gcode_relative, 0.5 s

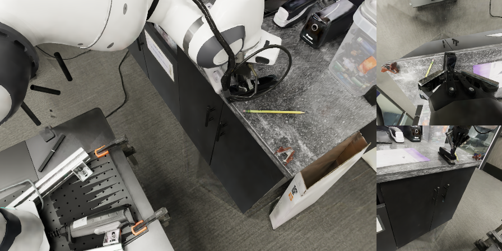R 723 60 59, 17 -3 -98, 12 99 -1, 0. Camera 367 -263 706, 22 39 -89, 87 -49 0

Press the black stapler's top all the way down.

G91 G1 X-0.1 Y-0.7 Z1.3 A0.0 B0.0 C0.0 S0.0
